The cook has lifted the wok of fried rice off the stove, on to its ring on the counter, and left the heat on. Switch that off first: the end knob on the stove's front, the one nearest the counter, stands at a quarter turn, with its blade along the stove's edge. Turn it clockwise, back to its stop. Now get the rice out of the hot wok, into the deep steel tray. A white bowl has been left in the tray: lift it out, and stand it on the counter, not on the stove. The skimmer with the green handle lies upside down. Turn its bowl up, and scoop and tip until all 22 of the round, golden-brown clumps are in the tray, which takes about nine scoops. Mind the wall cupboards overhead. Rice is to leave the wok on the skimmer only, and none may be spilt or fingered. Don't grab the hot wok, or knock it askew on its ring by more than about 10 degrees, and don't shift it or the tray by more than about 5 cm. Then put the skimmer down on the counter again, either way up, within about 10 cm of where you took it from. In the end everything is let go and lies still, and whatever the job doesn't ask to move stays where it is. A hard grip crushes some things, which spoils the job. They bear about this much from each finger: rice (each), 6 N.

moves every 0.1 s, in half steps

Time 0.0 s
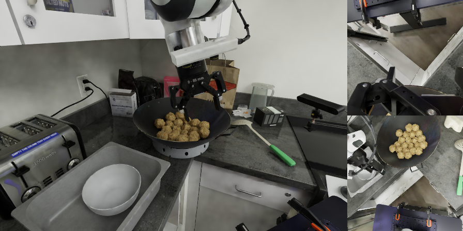C527 R522558352529594482407524474088e579450282

R528504510499492502460
R556506523499486504460
R580508532498480506460
R596508541500476506464
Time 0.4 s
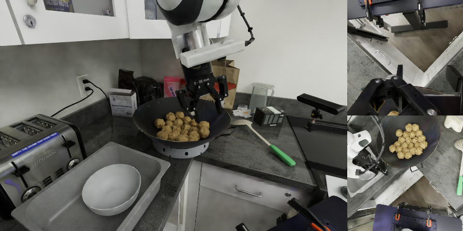C527 R528560354530594481408522468062e580449282

R603506541502474507473
R602504536502474507483
R600502534504474507492
R600502534503472509500
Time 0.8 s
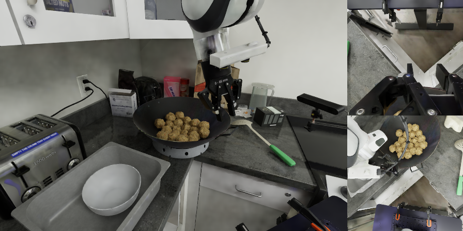C527 R541561360529594483412519457040e583449279

R600504534503472509500
R600504534502472507500
R600504534502472507500
R598504535502474507500
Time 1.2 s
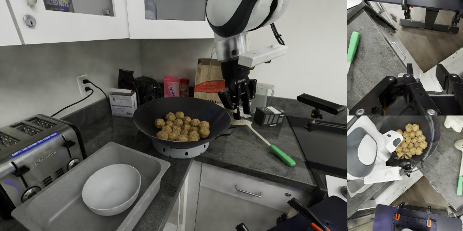C527 R555562365527595485417515446040e586449277

R598506535502474507500
R598506535502472507500
R596506535502472507500
R597506531504472507500
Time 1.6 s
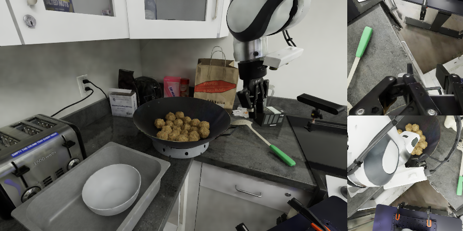C527 R569564370526596487424512436040e588449276

R598506529504472507500
R595506524502474507500
R596510514502474507500
R598514506502472507500
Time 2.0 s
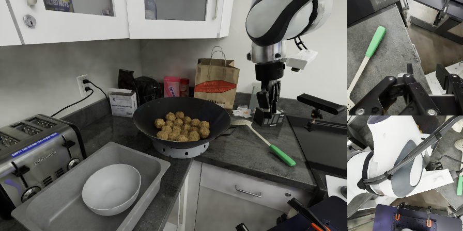C527 R583566374524596488431508428040e590449276

R594516499502474507500
R595518489502474507500
R593518482504474507500
R592518479505474506500
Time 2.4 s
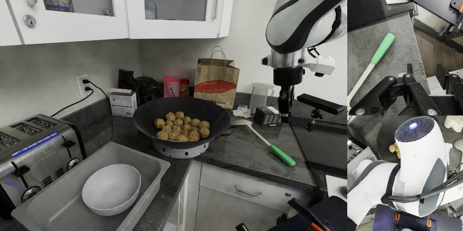C527 R596570373522597489440505420040e593450274

R592520477505474506500
R593520475504474507500
R590520477504474507500
R593520475504476507500
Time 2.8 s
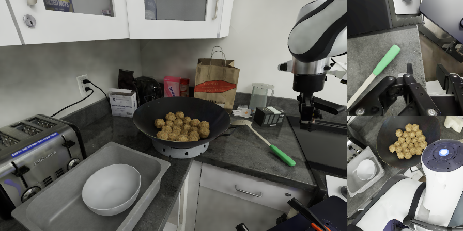C527 R610574369520598491449502414040e595450271

R593520475505476506500
R590520477505476506500
R589524474505476506500
R587528474503476505500
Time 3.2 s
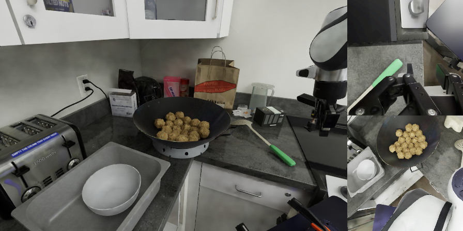C527 R623578365518598493458501409040e597450270

R583530474503478505500
R579540471503482503500
R577550466503484503500
R573554465502486501500
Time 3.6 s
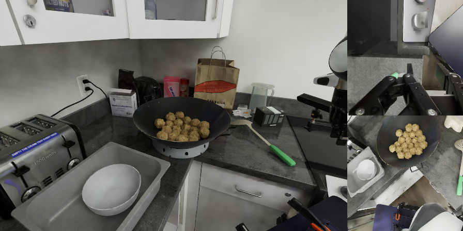C527 R634583360515599494466500406040e599450271

R570560462502488501500
R568562460502490501500
R566564459502492501500
R565568457502494499500
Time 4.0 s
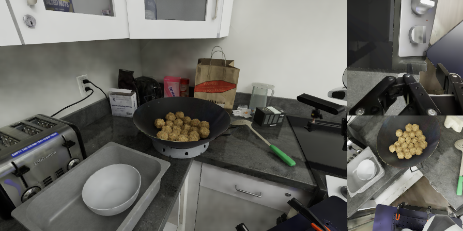C527 R643592354514599495469499405040e600450277

R565570457503494497500
R562568460503494497500
R554576464508494494500
R549582469512494493500
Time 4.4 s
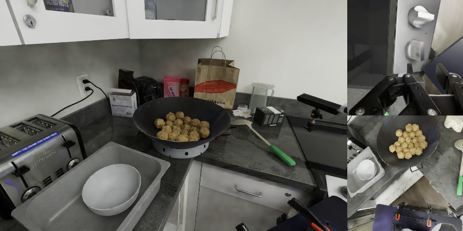C527 R650601349515599497470501405040e601451285

R540578472515494492500
R530576476515496492500
R524568484515498492500
R515554490513498491500
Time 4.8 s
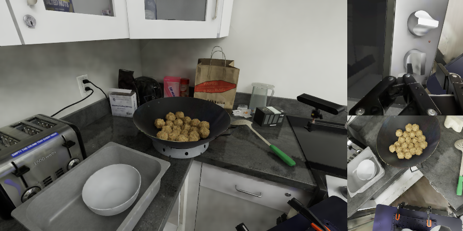C527 R654612346518598506472511405040e603454302

R512548495512498493500
R511540499510498495500
R510532501510500495500
R510524501509500497500
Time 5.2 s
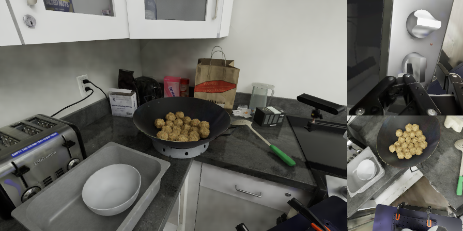C527 R654618345521597510473515405040e606459312

R510520503507500496500
R509520505507500498500
R510518507507500498500
R510520509507502498500
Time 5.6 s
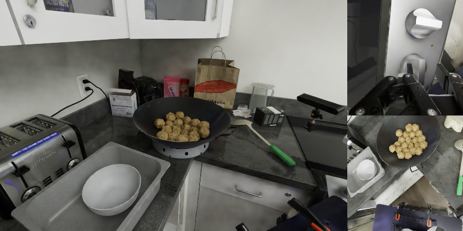C527 R654621345521597512474517405040e608461316

R512516510507502498500
R512510510507502498460
R512506510505502497460
R510502509504502499463
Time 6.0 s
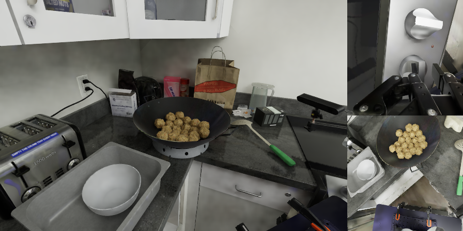C527 R655622345522597514474519405024e609464319

R509500511504502499472
R508502502502504501481
R506498495502504501484e502500499
R506498495502502501484
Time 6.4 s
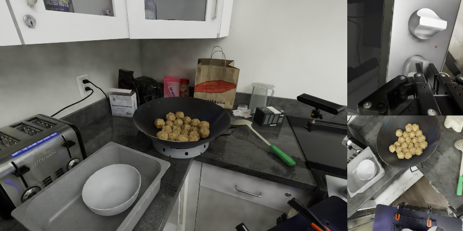C527 R655622346522596514474520406016e610464319

R506498495502502501484
R506498495
R506498495
R506498495
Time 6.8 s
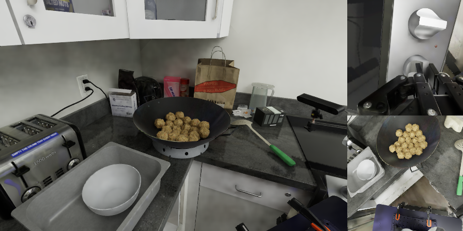C527 R655622346522596514474520406016e610464319

R506498495
R506498495
R506498495
R505498497
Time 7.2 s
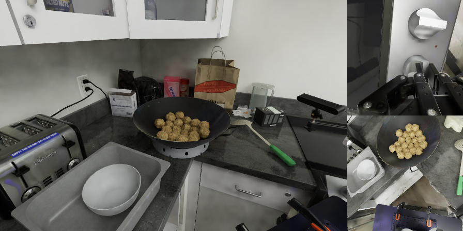C527 R655622346522596515474521406016e610464319

R505498497
R505498497
R505498497
R505498497
R505498497
R505498497507532504490
R505498497514566508490
R505498497519592514490
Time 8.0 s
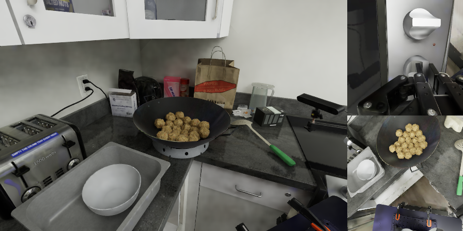C527 R655622346522596515457523413015e610464319

R505498497523604515490
R506498500524610518490
R506496502524612518490
R507496504524612518490
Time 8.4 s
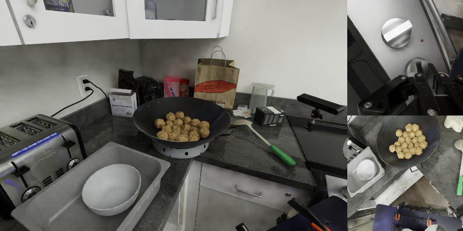C527 R655623345521597515421526444014e612463317

R508496507525614516490
R510496507525614516490
R514494508525614516490
R516494511519594512490
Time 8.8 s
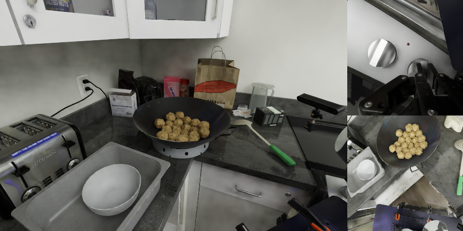C527 R653623344521597515402520504013e614463315

R518494510516572509490
R520494510513558506490
R522494511511550505490
R524494509509548505490
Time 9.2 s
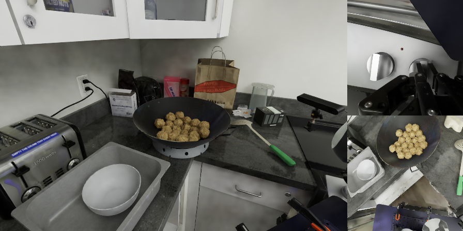C527 R653623344520597515406514532013e615463314

R524494509510548503490
R526494510510548503490
R526494510510548503490
R500500500500500500490
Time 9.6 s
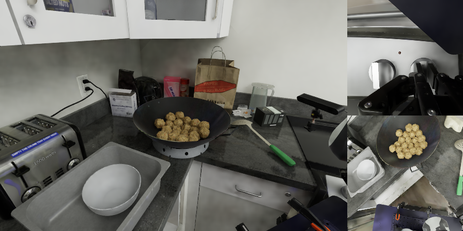C527 R652623344520597515413511548014e615463314

R500500500500500500490
R498498499
hold
hold
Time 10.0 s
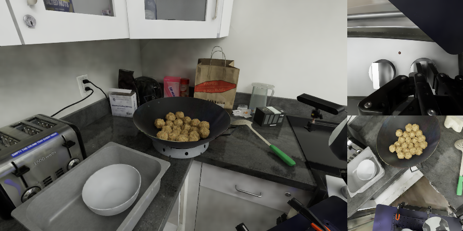C527 R652623344520597515413511548014e615463314

R498498499500500500522
R498498499500500500522
R498498499500500500522
R494498505500498500514
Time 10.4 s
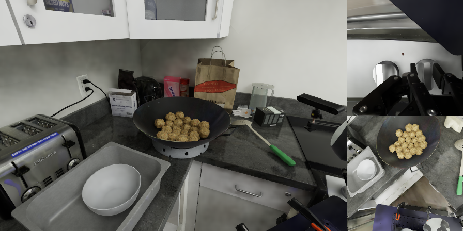C527 R653623343520597514414511549033e615463313

R489498509500496500506
R489498509
R492498506
R497498503
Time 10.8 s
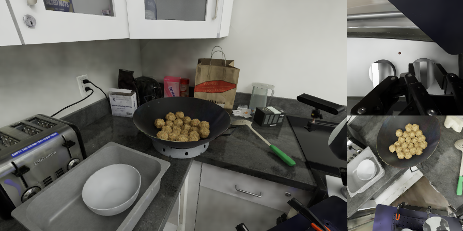C527 R652623344520597515413510548036e615463314

hold
hold
hold
hold
R496470501486500511500
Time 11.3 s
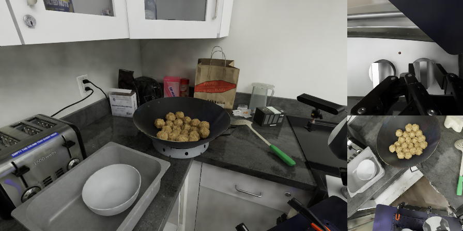C527 R652623344520597514413511548036e614462313

R491440502475500520500
R486412513466498530500
R481388528465498533500e412434376
R465380540467498534500e440446372
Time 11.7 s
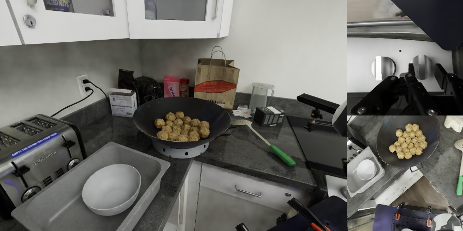C527 R651615346509600500411508545036e604456305

R462376543468498530500e466462383
R463378547475496520500
R462388551480496513500
R451398561486494506500
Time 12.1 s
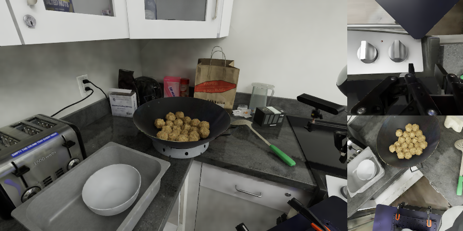C527 R643597355496600491409500540036e598451290

R444404569489492501500
R438412569492488498500
R435418566493488496500
R436432554495486496500
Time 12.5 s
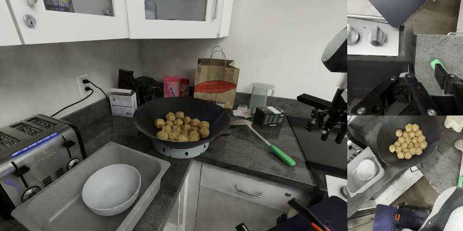C527 R631585368495599491405498533036e596450285

R439444544495484496500e499498481
R459462527495488496500e504500487
R456470522495486496500
R454474520497482495500
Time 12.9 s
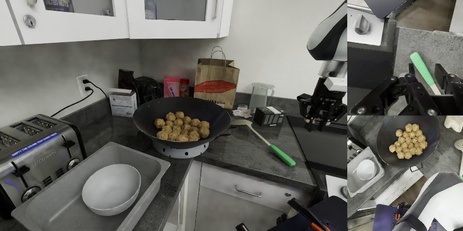C527 R620579374495600492403497523036e595450282

R448474522497478495500
R438474526500474494500
R432474526500472494500
R432474526500470494500
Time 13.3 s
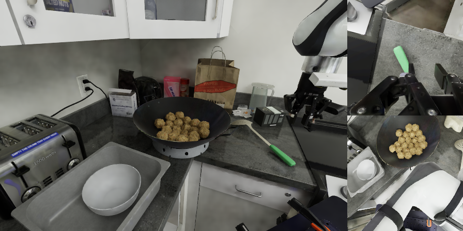C527 R608576379497600495401497510036e594450281

R431474528500470494500
R433476528501470496500
R435476529501470496500
R430480525501470496500
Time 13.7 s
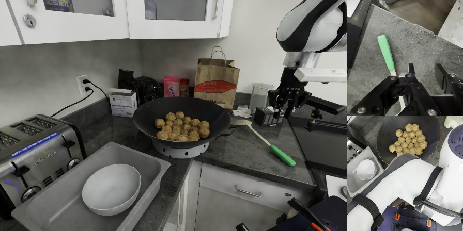C527 R595573384498600497400498493036e593449280

R425484522503468497500
R423488519502470499500
R421494512502470499500
R421498506504470499500
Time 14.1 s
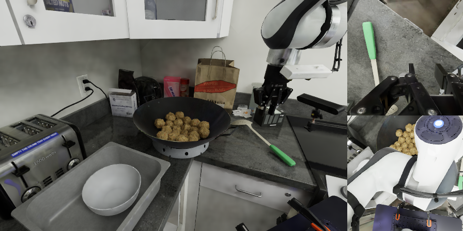C527 R584571385499600499402499478036e592449280

R422502504507470498500
R419506499507468498500
R415510491509468498500
R417512486508468500500
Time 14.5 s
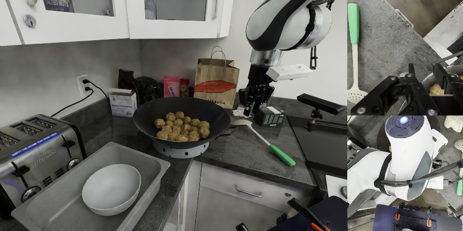C527 R568571385499600502408500460036e591449280

R415512483508468500500
R415512483508468500500
R417512486508468500500
R417512486508468500500
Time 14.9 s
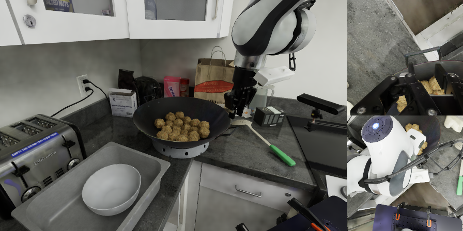C527 R554572382498600506417502444036e590449280

R414512487508468500500
R416514488506468500500
R414516487506468500500
R414520489506466500500
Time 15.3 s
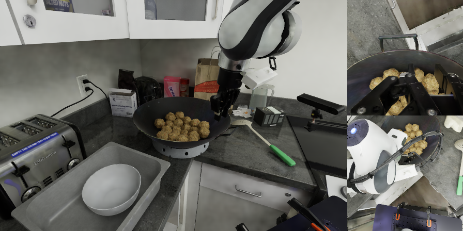C527 R540572379496599510428504431036e589449280

R414524489506468500500
R415526483506468500500
R415528477507470498500
R419528476507470498500
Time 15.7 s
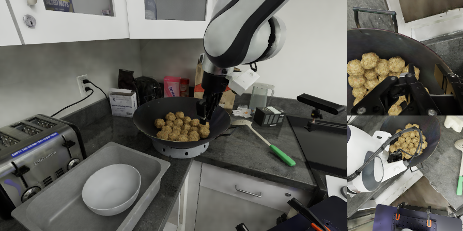C527 R526573375493599512441506420036e586449282

R422528468504472499500
R423530463504472499500
R426530459504472499500
R425530457506472500500
